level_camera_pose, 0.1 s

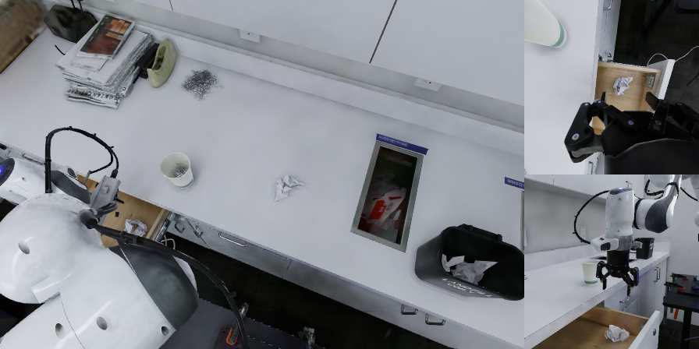R -437 833 261, 20 98 6, -24 10 -97, 88. Camera 867, 0 90 43, 100 1 0
R391708315520598506476510403088

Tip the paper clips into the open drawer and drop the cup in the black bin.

R395703319537592510492514401088
